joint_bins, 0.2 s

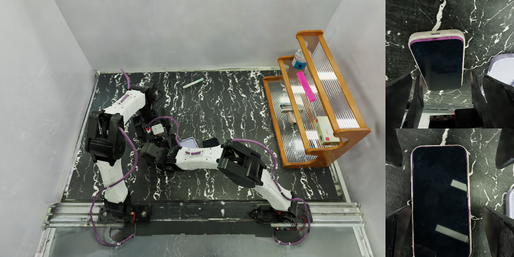R joints 70 131 94 -15 37 37, 258 176 30, 73 27 -63, 36 -93 2, 91. L joints -14 113 84 -63 5 -33, 314 197 63, -4 -8 -100, 34 -94 6, 91. Camera -183 15 958, 51 3 -86, 0 -100 -3

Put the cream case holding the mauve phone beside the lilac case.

128 128 129 128 130 129 254 129 128 129 129 128 128 255
